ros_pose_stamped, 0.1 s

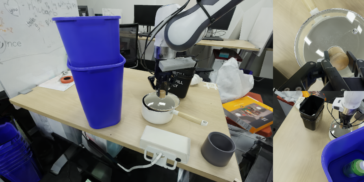R 586 83 133, -9 0 -100, 37 93 -4, 37. Camera 260 508 465, 66 -54 -53, -62 -78 2
pose: {position: {x: 0.5858, y: 0.0835, z: 0.1325}, orientation: {x: -0.189, y: -0.981, z: 0.010, w: 0.045}}
gripper: {position: 0.0368}

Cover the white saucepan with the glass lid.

pose: {position: {x: 0.5922, y: 0.0876, z: 0.1461}, orientation: {x: -0.189, y: -0.981, z: 0.012, w: 0.029}}
gripper: {position: 0.0004}
